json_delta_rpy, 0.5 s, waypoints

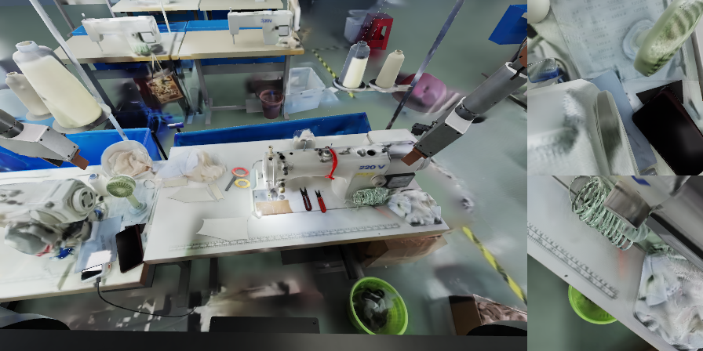R 583 -413 298, 15 15 -98, 71 -71 0, 72. L 553 549 278, 24 -3 -97, -14 -99 0, 69. Base. Head 0 50. Camera 156 4 716, 63 1 -78, 1 -100 0

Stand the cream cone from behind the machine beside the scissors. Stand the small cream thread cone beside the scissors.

{"right": {"position": {"x": 0.2, "y": 0.2, "z": 0.1}, "rotation": {"roll": 0.1, "pitch": 0.0, "yaw": 0.1}, "grip": 0.99}, "left": {"rotation": {"roll": 0.0, "pitch": -0.1, "yaw": 0.0}}, "base": {"forward": 24.6, "left": 1.3, "turn_left": 1.3}, "head": {"pan": 0.0, "tilt": -0.1}}
